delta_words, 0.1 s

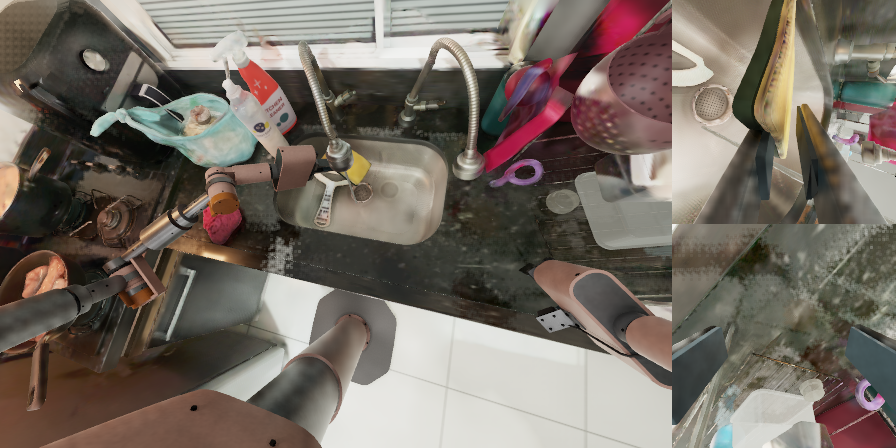R 276 495 -4, 6 96 26, -62 -17 77, 78. L -127 576 325, 79 54 31, 51 -84 16, 13. Camera 752, -20 95 25, 98 20 0

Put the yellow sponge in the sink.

R right 1 near 2 L down 61 near 57 tipnear 5 cw 14 tipleft 15 close 13
